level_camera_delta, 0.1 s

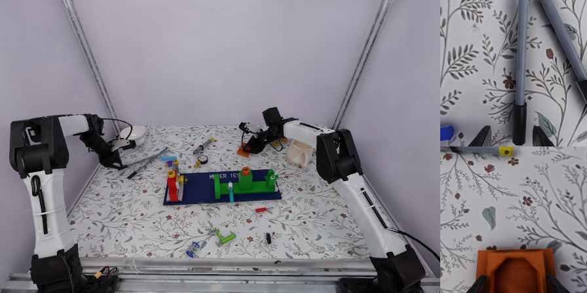R 116 628 746, -61 71 35, 49 0 87, 50. L -444 631 645, 25 95 16, 48 2 -88, 37. Camera 660, -1 64 77, 100 2 0

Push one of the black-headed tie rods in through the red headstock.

R500500500500500500457 L506513497498501499499
